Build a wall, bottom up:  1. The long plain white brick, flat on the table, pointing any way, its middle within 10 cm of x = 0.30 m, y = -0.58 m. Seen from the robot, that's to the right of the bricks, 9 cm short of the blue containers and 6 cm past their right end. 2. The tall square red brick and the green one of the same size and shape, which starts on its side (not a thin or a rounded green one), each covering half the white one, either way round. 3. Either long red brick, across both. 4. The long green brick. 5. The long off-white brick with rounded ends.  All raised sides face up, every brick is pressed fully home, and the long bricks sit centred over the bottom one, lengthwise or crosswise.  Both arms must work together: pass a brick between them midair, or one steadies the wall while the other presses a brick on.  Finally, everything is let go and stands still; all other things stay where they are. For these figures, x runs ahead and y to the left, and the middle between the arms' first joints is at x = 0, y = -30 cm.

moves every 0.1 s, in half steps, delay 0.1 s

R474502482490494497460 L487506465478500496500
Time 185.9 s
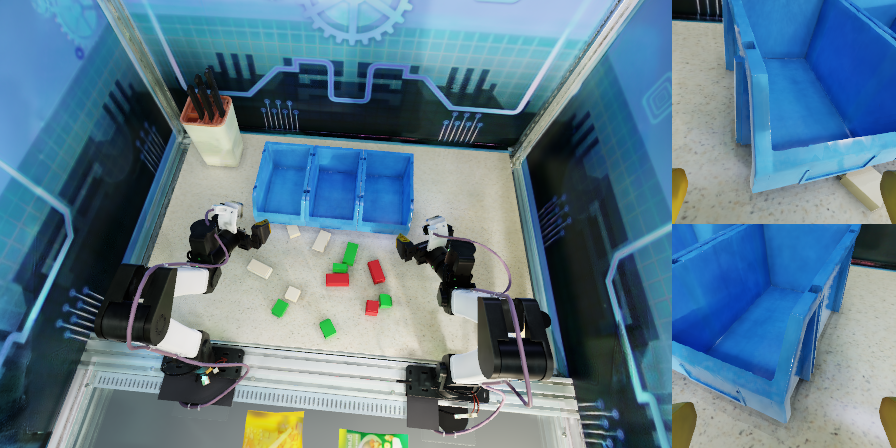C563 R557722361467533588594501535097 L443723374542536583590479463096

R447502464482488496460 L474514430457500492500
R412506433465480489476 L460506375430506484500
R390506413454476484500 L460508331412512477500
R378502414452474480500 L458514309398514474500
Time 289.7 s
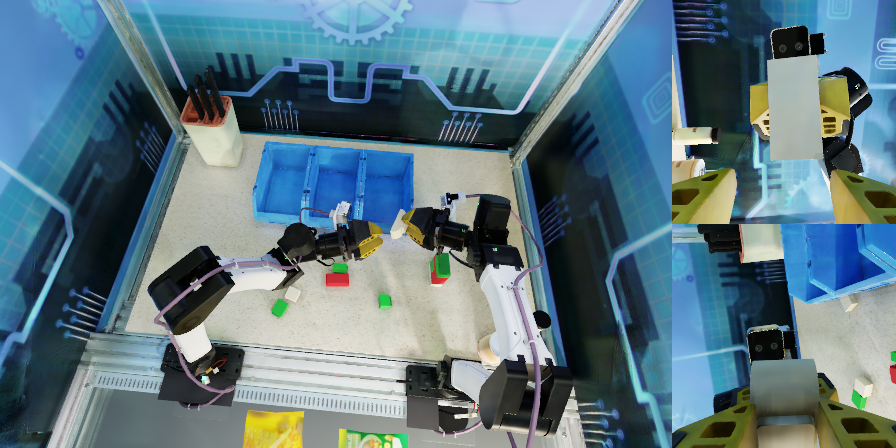C563 R542681346417532545530595487031 L528686340599490513490400499046

R570576446468468408490 L509590485565506577500
R570610444456470399490 L513586491567506579500
R572614446451474396490 L515574491571506578500
R572602454455474395490 L510570495573504578500
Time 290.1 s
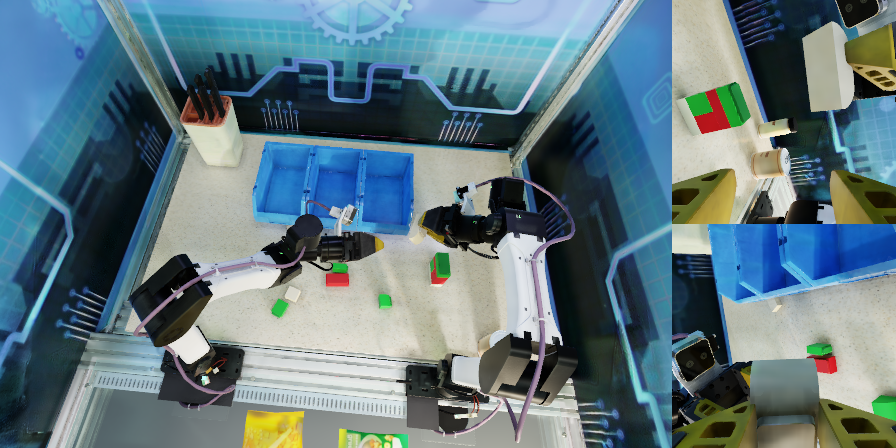C563 R554689344438572532571568484031 L529696336597523511525411463046

R573588462461474397490 L506568501573500578500
R578582471463476397490 L502566506573498578500
R576582476466478401490 L501564510575496578500
R573578482468478404490 L501568514575496578500
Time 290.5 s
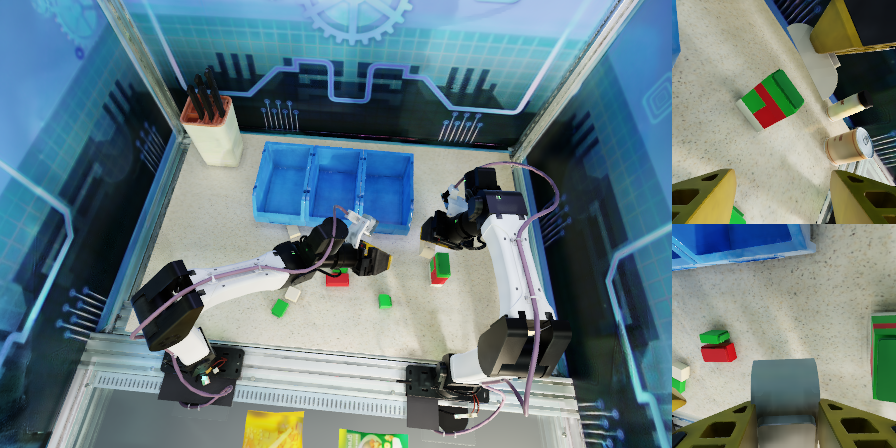C563 R559700343477596515596525490031 L533700333586547521548442434046

R569570484474484434490 L503574514571494576500
R565562487481490461490 L505582514567494577500
R559552483484496479490 L507576509551494564500
R551548484487498489490 L509560509538496547500
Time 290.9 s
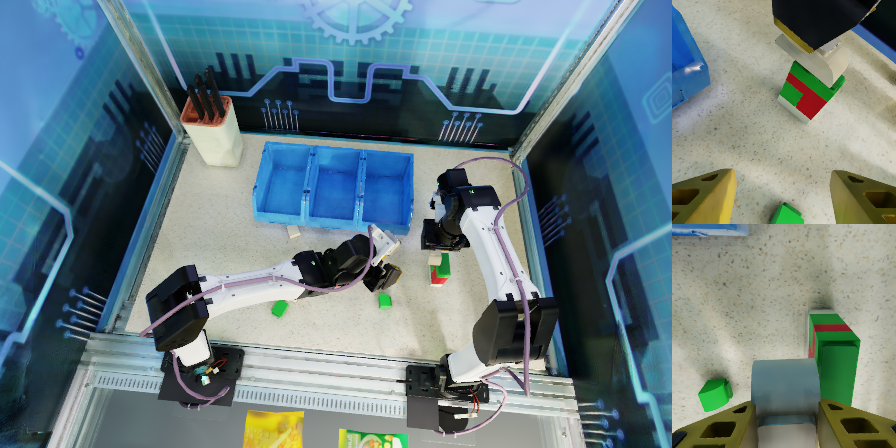C563 R565708341499600506600501496031 L537706330570561536557483419046

R541540489489500493490 L501542516525494530500
R535536489490500495490 L498530520514492521500
R527526490492500495490 L498524518507492513500
R521522490492500495490 L499522516505492510500
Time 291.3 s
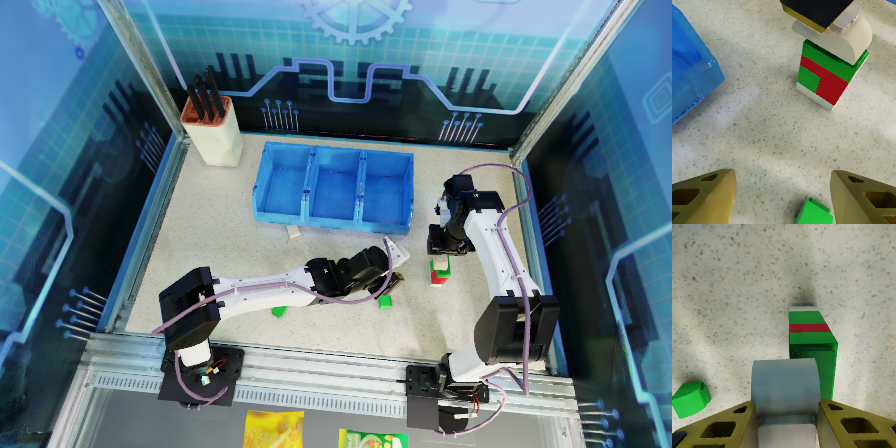C563 R568711341500600505600500496031 L537709331565564542557496418046

R517518491492500495490 L501524512503492510500
R517516491490502495490 L501524512503494510500
R517516489490502495490 L501522508501494508500
R517516489490502495490 L498514504
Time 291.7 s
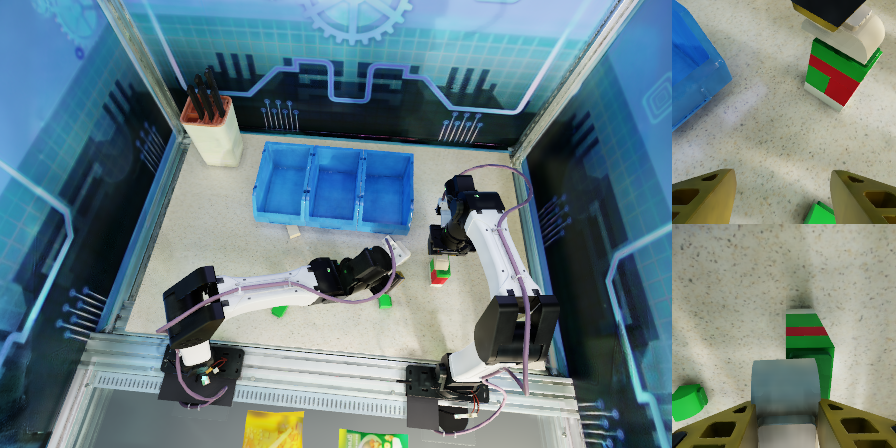C563 R569711341501600505600499496031 L537711332561565544559499420046

R513516491492500497490
R509514491492500497490
R503508492494500499490 L502498500
R502502496 L502500498
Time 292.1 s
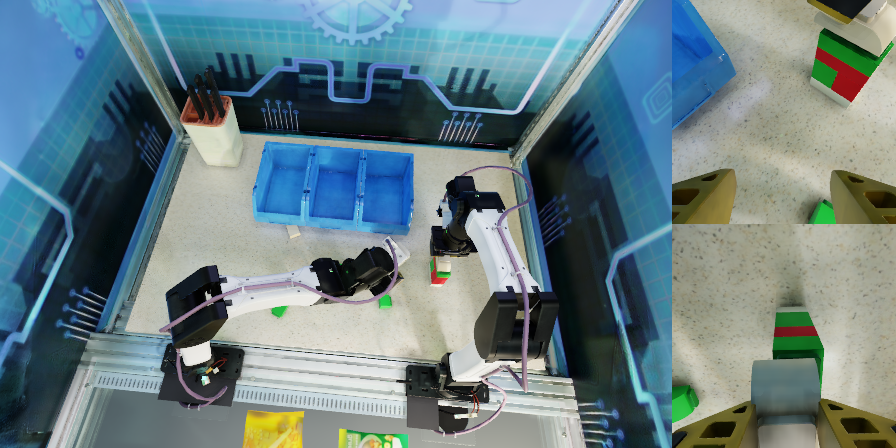C563 R571713340503600502600497496031 L537711333560566545560500420046

R500500496
R500500496
R500500496
R500500496
R500500496
R500500496
R500500496
R500500496
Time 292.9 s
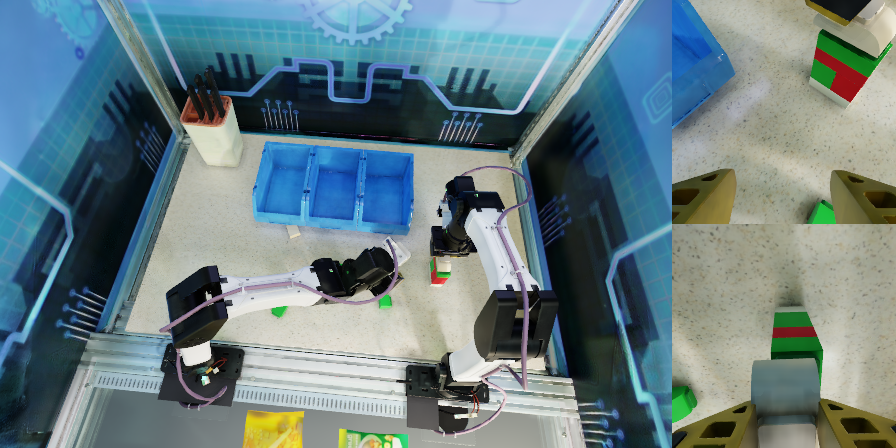C563 R571713340503600502600497496031 L537712332560566545560500420046

R500500496
hold
hold
hold
hold
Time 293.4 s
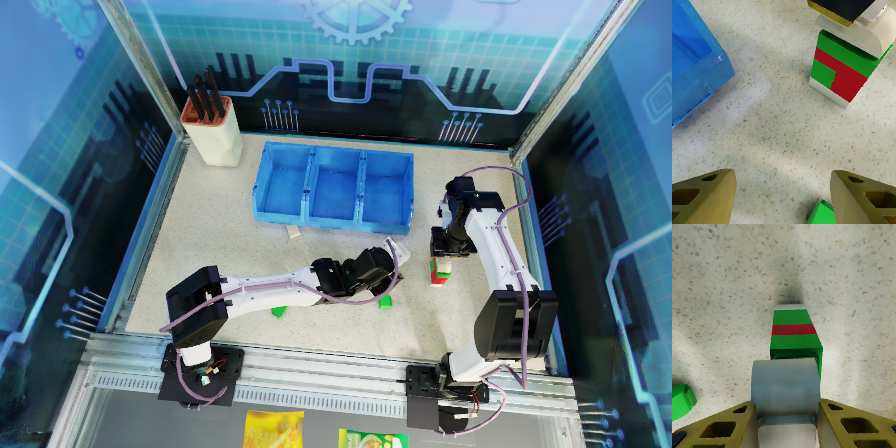C563 R571713340503600502600497496031 L537712332560566545560500420046

R504502500500500500507
R508504499
R510506497
R508508497
R504506500
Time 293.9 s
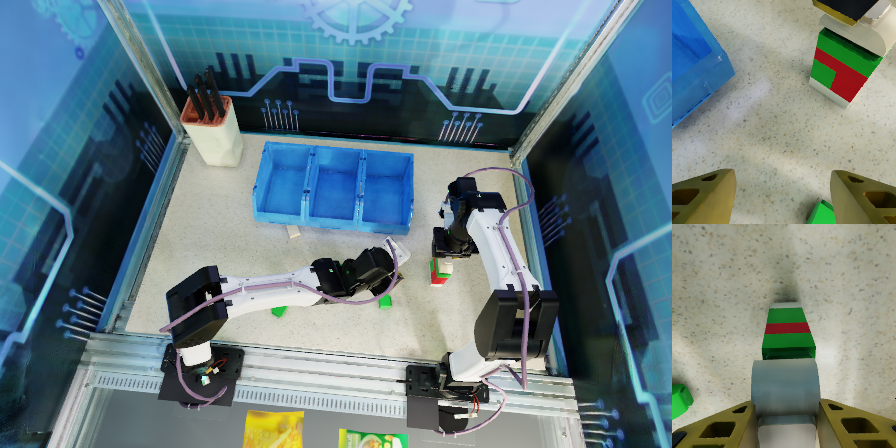C563 R572714339503600500600497495031 L537712332560566545560500420046

R502504504
R500500506
R500500506
R501500508
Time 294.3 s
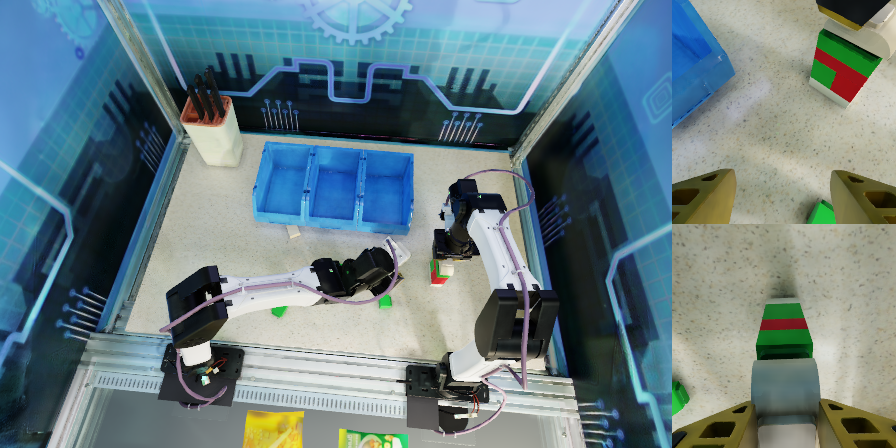C563 R572715338503600499600497496031 L537712332560566545560500420046

R501500508
R501498508
R499498508
R499498508
R499498508
R499496506
R498496504
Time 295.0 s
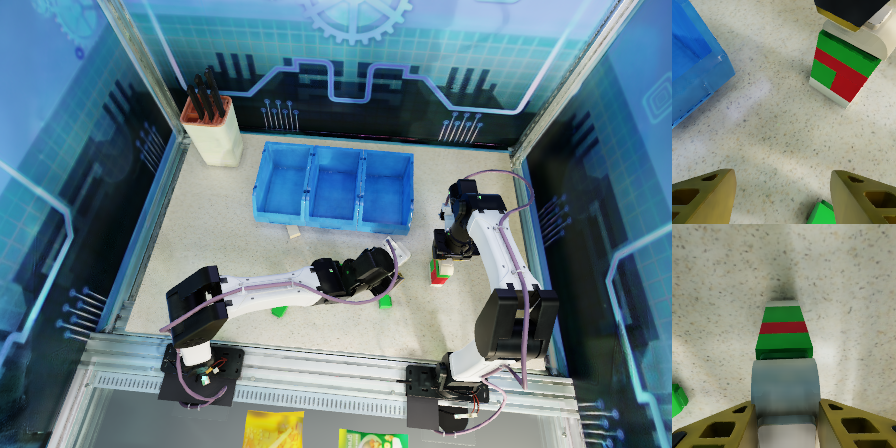C563 R572715339503600500600497496031 L537712332560566545560500420046

R498496502
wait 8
R500500500
R500504500498502500500
R500508500
R500512500494502500500
R500516502494500500500
R500520502492500501500
R500526498494500500500
R500532494496500500500
R499538490492500501500
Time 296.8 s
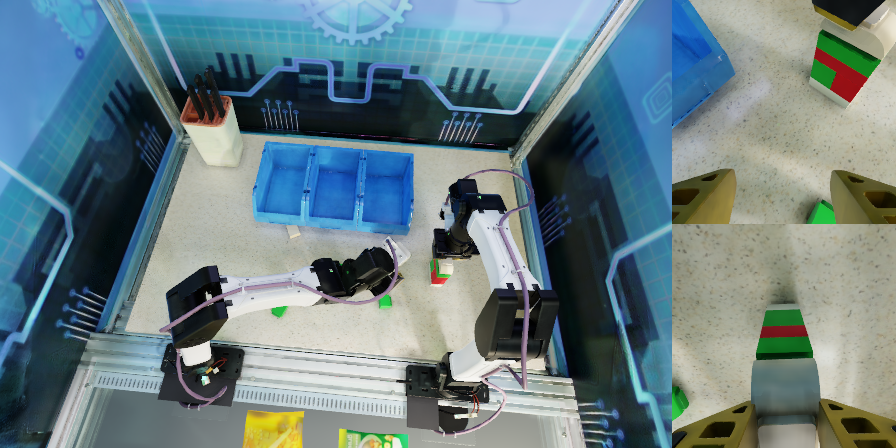C563 R572716339503600501600497496031 L537712332560566545560500420046

R499536484490500501500
R499532484488500501500
R499530484488500501500
R499512492494500500500
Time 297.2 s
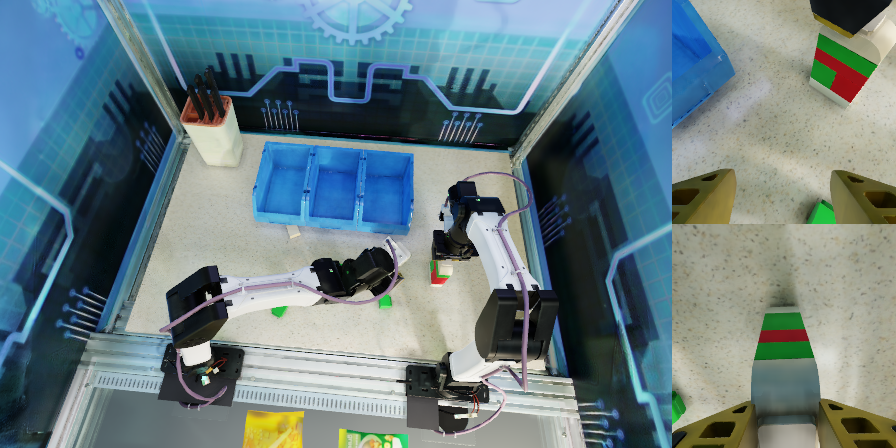C563 R573717339503600502600497496031 L537712332560566545560500420046

R498496498498500500500
R498496498
R500496498
R500496498
R500496498
R500496498
R500496498
R500498498
R498498496
hold
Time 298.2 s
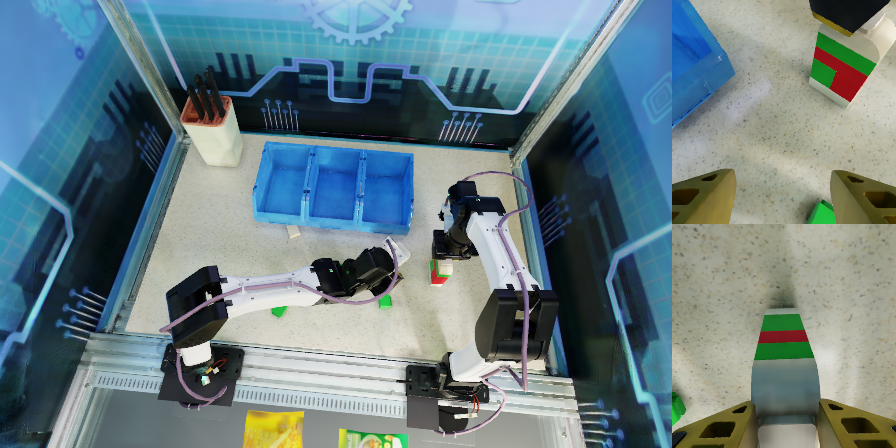C563 R573717340503600502600497496031 L537712332560566545560500420046

hold
hold
hold
hold
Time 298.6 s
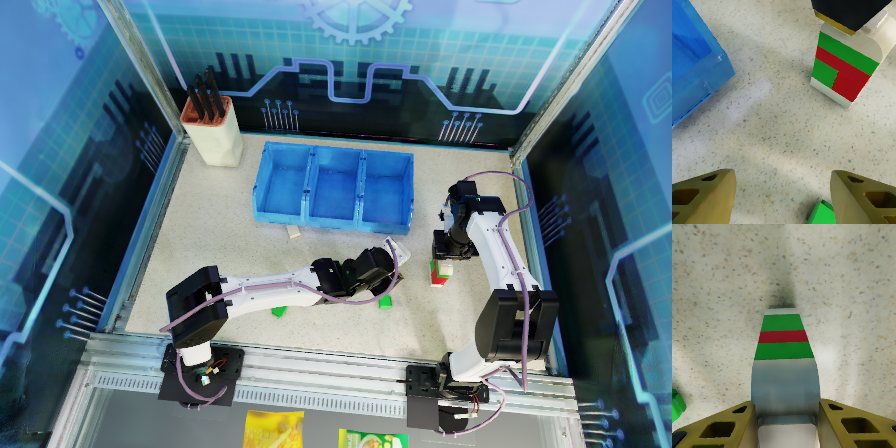C563 R573716339503600502600497496031 L537712332560566545560500420046

hold
hold
R500502502500500502519
R500502502500500502519
R500502502500500500512
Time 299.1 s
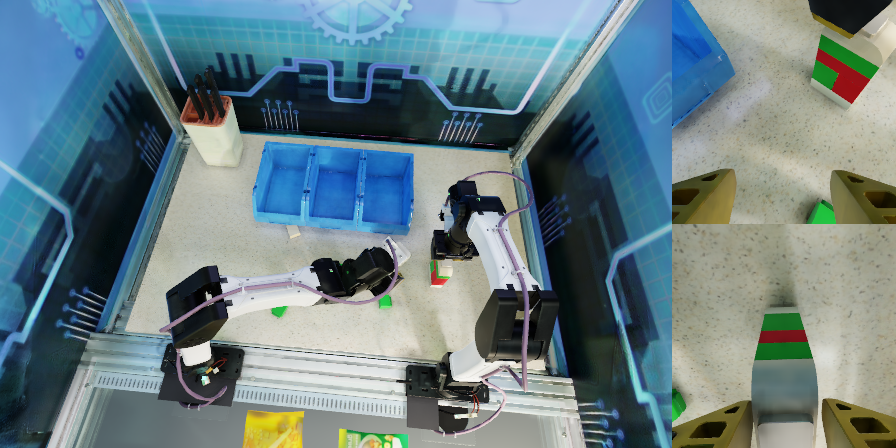C563 R573716339503600502600497496049 L537712332560566545560500420046

hold
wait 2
R500478498
R498454498
R521424490496498502500
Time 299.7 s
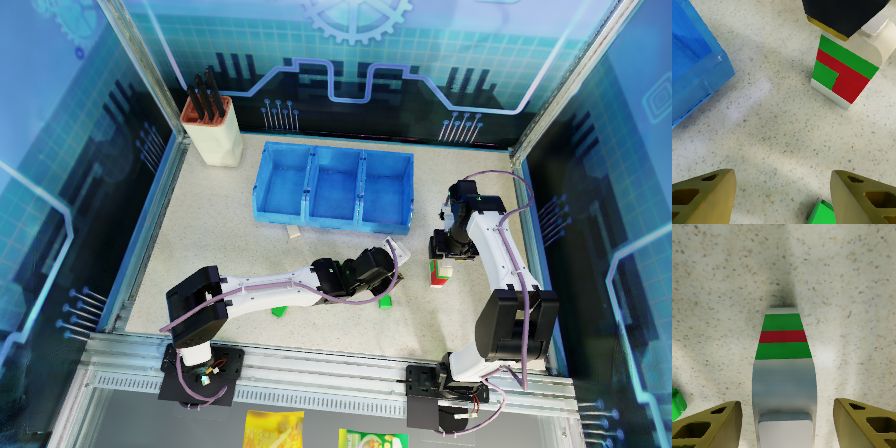C563 R573714340503600502600497496049 L537712332560566545560500420046

R544410478492496503500
R558434475492498501500
R558462477492500501500
R532492477490496501500
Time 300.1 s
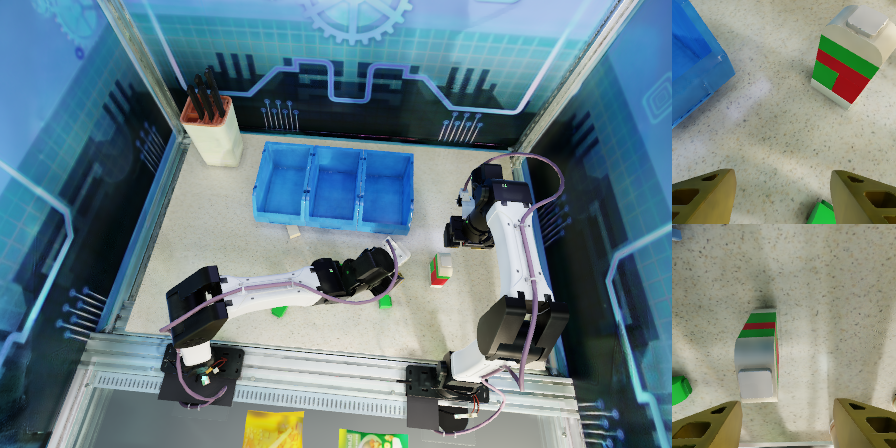C563 R581701341503600505600497493049 L537712332560566545560500420046

R513500485492494501500
R501502490494494500500
R500500494
R500500496
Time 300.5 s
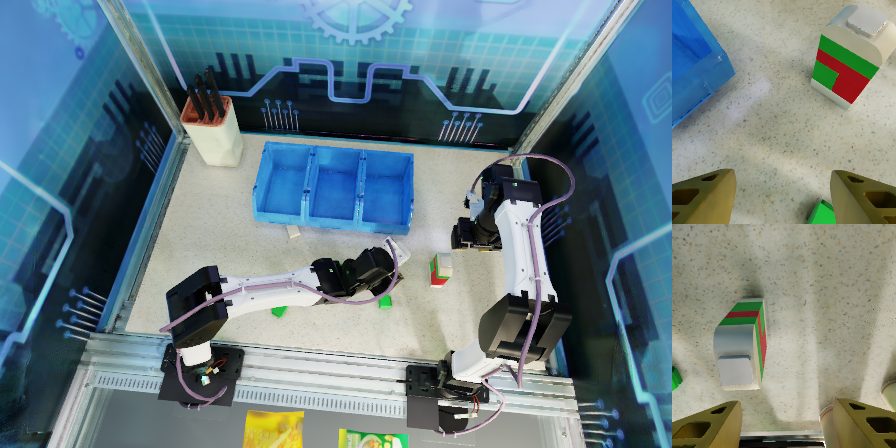C563 R582701339503600502600497494049 L537712332560566545560500420046

hold
R500500496
hold
hold
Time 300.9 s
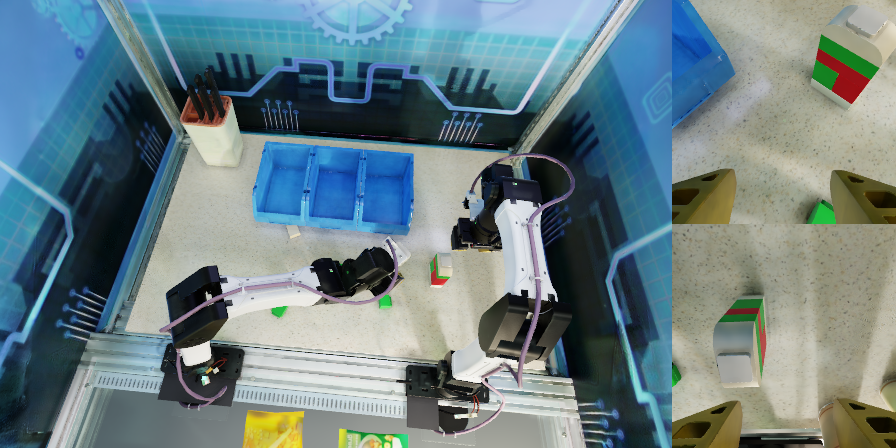C563 R582701339503600501600497495049 L537712332560566545560500420046

hold
hold
hold
hold
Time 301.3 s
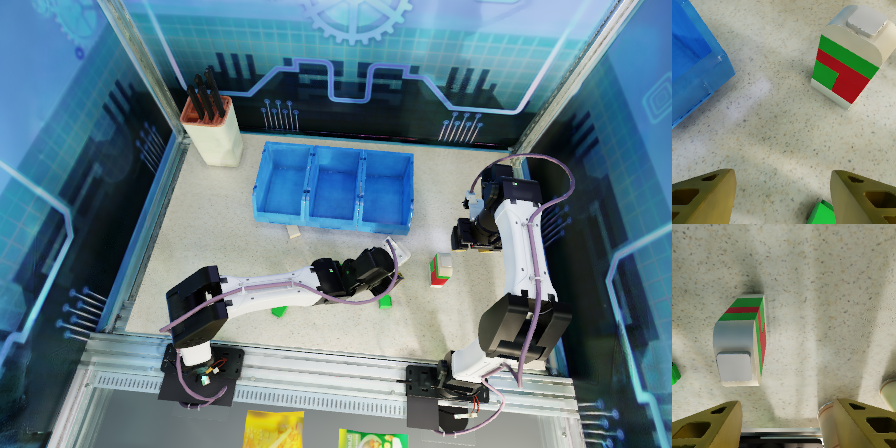C563 R582701339503600501600497496049 L537712332560566545560500420046

hold
hold
hold
hold
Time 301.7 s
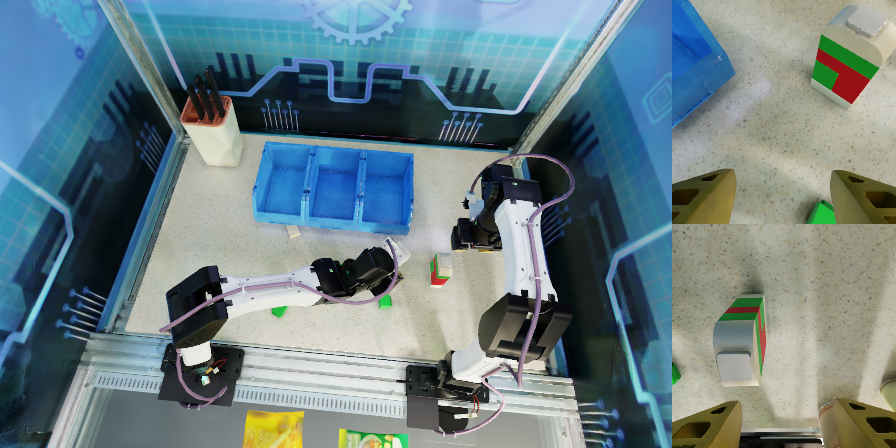C563 R582701339503600501600497496049 L537712332560566545560500420046

hold
hold
hold
hold
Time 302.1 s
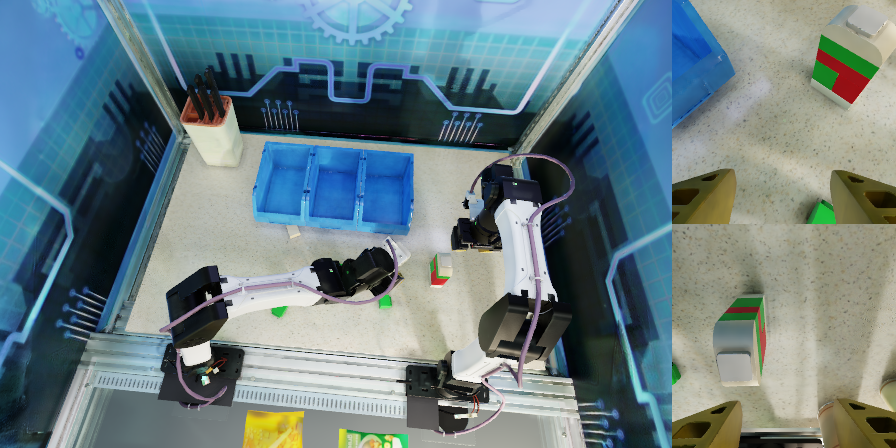C563 R582701339503600501600497496049 L537712332560566545560500420046

done
